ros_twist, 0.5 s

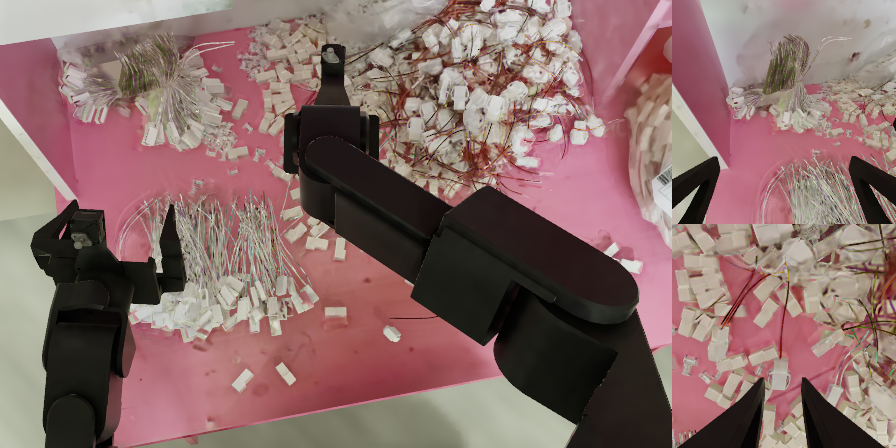R 554 9 36, 30 0 -95, 1 -100 0, 28. L 442 225 118, 94 -2 -34, -2 -100 0, 99. Camera 117 -10 1053, 33 1 -95, 3 -100 0

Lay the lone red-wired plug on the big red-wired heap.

right_twist: {linear: {x: -0.001, y: 0.005, z: -0.021}, angular: {x: 0.00, y: 0.00, z: 0.00}}
right_gripper: {position: 0.029}
left_twist: {linear: {x: 0.000, y: 0.000, z: 0.000}, angular: {x: 0.00, y: 0.00, z: 0.00}}
left_gripper: {position: 0.099}
